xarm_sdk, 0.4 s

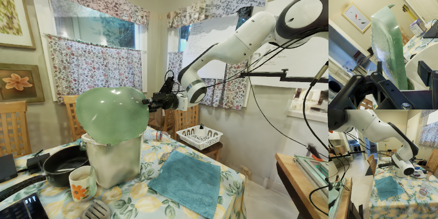R 762 49 337, 52 85 -1, 60 -38 -70, 54. Camera 454 524 481, 38 -88 -27, -92 -40 4
arm.set_servo_cartesian([762.4, 49.1, 336.7, -90.7, -45.3, -30.9])
arm.set_gripper_position(543)

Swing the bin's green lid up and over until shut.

arm.set_servo_cartesian([787.7, 34.2, 303.3, -92.1, -20.9, -29.3])
arm.set_gripper_position(547)
